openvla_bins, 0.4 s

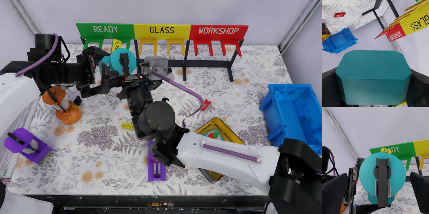R -94 -107 499, -28 -94 20, 85 -15 51, 97. L -148 -111 611, 63 -12 77, -17 -99 -2, 82. Camera 708, 1 -50 -87

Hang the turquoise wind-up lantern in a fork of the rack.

126 123 129 128 128 128 252 128 128 128 128 128 128 105
